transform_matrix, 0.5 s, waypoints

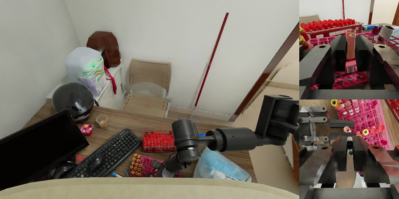R 307 -39 165, 12 20 -97, 83 -56 -1, 8. L 317 -13 90, 82 -56 -13, -56 -83 0, 11. Base. Camera 120 -2 860, 68 0 -73, 0 -100 1
right matrix: 0.550 0.826 0.123 0.307 0.803 -0.564 0.195 -0.039 0.231 -0.008 -0.973 0.165; gripper: 0.008
left matrix: 0.107 -0.562 0.820 0.317 -0.072 -0.827 -0.558 -0.013 0.992 0.001 -0.130 0.090; gripper: 0.011
base: 0.000 0.000 0.000

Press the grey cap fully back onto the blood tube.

right matrix: 0.552 0.824 0.124 0.311 0.802 -0.566 0.190 -0.033 0.227 -0.006 -0.974 0.148; gripper: 0.000
left matrix: 0.107 -0.562 0.820 0.318 -0.072 -0.827 -0.558 -0.013 0.992 0.001 -0.129 0.090; gripper: 0.000
